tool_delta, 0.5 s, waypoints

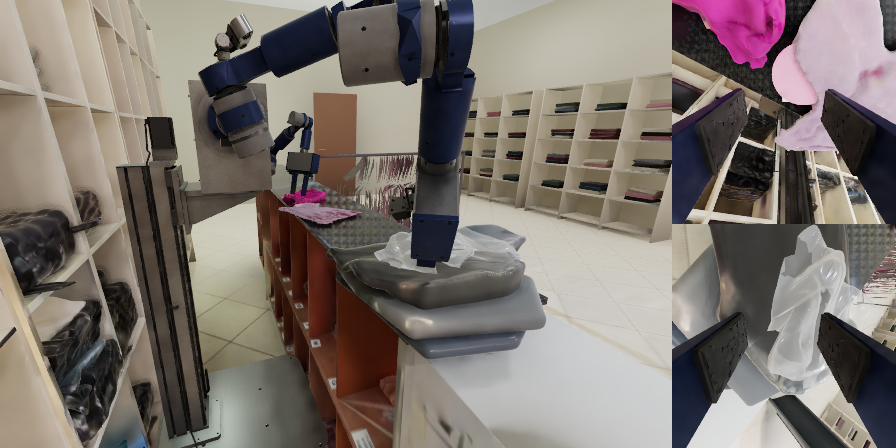R 139 164 458, 16 77 61, 20 -63 75, 52. L -167 252 1383, -16 97 -20, 79 0 -61, 56. Camera 320, 0 28 96, 100 0 0

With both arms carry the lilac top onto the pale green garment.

R500511472500500500501 L500500500500500500499
